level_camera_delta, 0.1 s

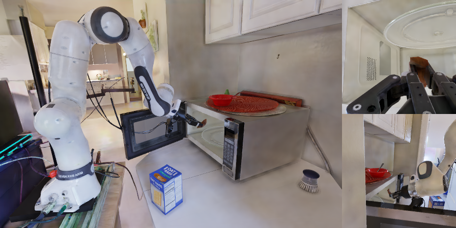R 156 324 908, 87 49 7, -8 -1 100, 17. Camera 537, -1 27 96, 100 4 0

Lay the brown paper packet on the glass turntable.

R521539509499495501483
